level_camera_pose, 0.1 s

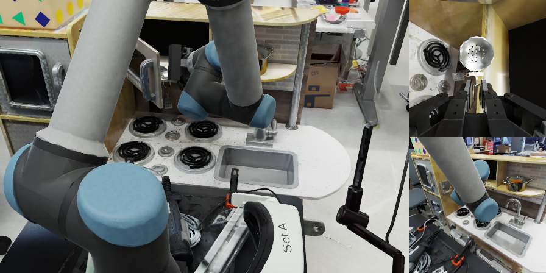R -79 519 1091, -42 52 74, 3 -81 59, 12. Camera 786, 0 56 83, 100 0 0
R480630523458552574503419559012

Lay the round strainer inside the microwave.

R479626526458551575504418558000
